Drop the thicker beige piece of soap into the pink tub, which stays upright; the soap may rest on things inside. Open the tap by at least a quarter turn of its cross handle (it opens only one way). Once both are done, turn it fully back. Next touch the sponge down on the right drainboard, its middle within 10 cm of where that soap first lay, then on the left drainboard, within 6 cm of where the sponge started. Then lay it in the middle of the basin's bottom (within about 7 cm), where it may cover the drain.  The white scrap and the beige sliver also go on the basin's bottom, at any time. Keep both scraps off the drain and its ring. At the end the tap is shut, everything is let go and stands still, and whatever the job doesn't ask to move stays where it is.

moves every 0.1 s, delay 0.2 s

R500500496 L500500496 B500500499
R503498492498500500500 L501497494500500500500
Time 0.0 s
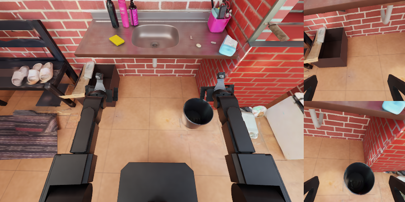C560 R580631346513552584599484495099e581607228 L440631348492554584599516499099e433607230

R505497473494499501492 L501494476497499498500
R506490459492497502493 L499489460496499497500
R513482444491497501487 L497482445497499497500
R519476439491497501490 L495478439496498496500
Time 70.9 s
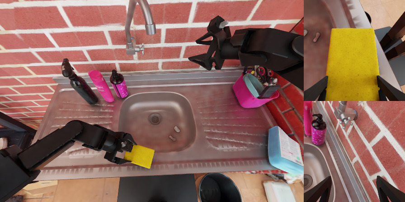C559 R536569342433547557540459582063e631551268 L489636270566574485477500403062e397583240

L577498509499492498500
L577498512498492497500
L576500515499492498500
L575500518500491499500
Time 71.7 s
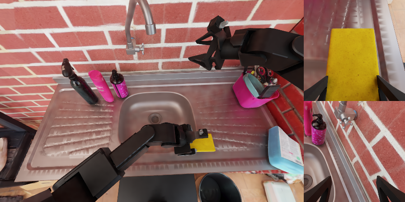C559 R536569342433547557540459582063e631551268 L552635280571571504505501400063e447607246

L539529504
L516535502498500503500
L505531502498500504500
L502520502e500496514
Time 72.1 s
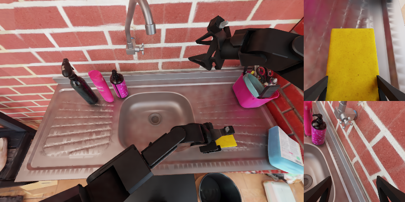C559 R536569342433547557540459582063e631551268 L570642282571570506510499400063e464607249

L503511501e499496515
L499508501
L497509502
L497507502
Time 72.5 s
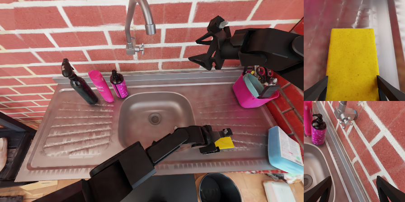C559 R536569342433547557540459582063e631551268 L571647282571570506510499400063e465606252

L497505502
L497504502
L497504502
L497503502
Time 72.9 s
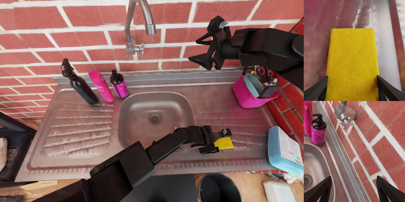C559 R536569342433547557540459582063e631551268 L571648282571570506510499400063e465606252

L497503502
L497503501
L497503501
L497503501
L497503501
L498502500
L499502500
hold
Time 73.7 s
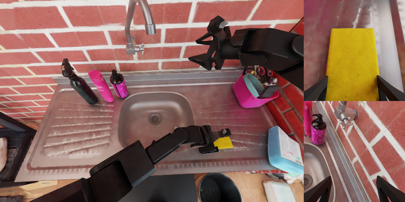C559 R536569342433547557540459582063e631551268 L571648283571570506510499400063e465606253

hold
L499503500
L499504500
L499505500
L499505500
L499505500
L499505500e498499506
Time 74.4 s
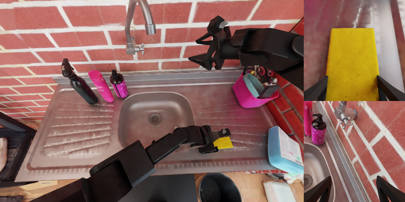C559 R536569342433547557540459582063e631551268 L571648283571570506509499400063e465605253

L499505499e498499505
L497505499
L497505498
L497505499
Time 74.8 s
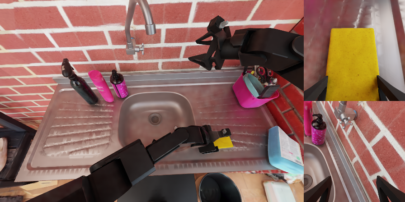C559 R536569342433547557540459582063e631551268 L571648283571570507509500400063e465605254

L498504499
L498504499
L498504499
L497504500
L498504500
L498504500
L498503500
L498504500
L498503500
L498503500
L496500500
L495496500
L485479500
L477462499
L458459500502493496500
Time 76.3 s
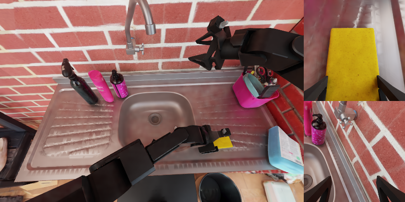C559 R536569342433547557540459582063e631551268 L568647283568573505509499400063e460605253

L448459497503488493500e446506466
L438467493502486493500e439503459
L435472496504486494500
L436474496503485493500
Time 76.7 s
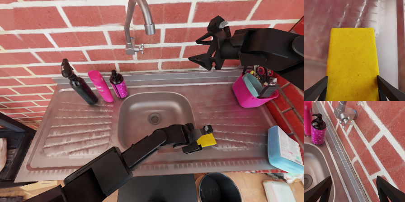C559 R536569342433547557540459582063e631551268 L542642283564575515524499403063e441606243

L437476495503486493500
L435478496503486495500
L434479498503485495500
L435479498503485495500
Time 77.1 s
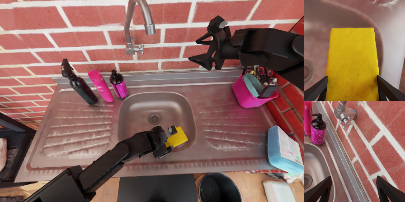C559 R536569342433547557540459582063e631551268 L511641283559575530545499411063e417600227

L434481497503486496500
L435482498503486496500
L434484498503486498500e466462464
L435485498503486498500e471461467
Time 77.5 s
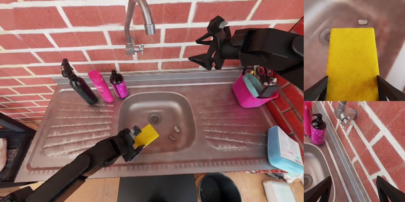C559 R536569342433547557540459582063e631551268 L479640283552574543564499424063e397585213

L435486498503485497500
L434490498503486498500
L435494497502485498500
L449510497500490500500
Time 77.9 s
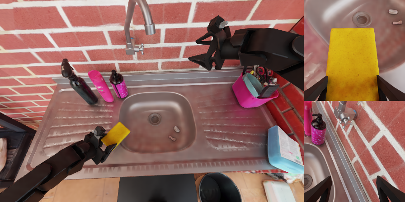C559 R536569342433547557540459582063e631551268 L449637283543571555579500439063e385570203

L465521497500495500500
L484522500501497498500
L496519501501498498500
L507511504502499497500
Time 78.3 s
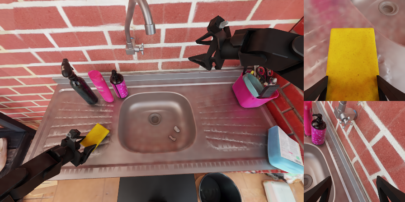C559 R536569342433547557540459582063e631551268 L428645281535573559585502448063e381562201

L515508504502500496500
L515505502502500496500
L515505501501500497500
L515504499500500497500
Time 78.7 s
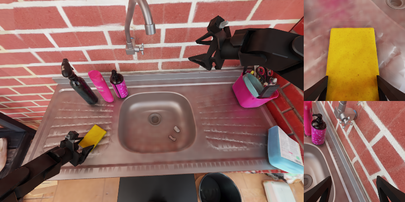C559 R536569342433547557540459582063e631551268 L426648282535572560586502448063e381563201

L515503498500500497500
L515503498500500497500
L515503498500500497500
L514503498500500497500
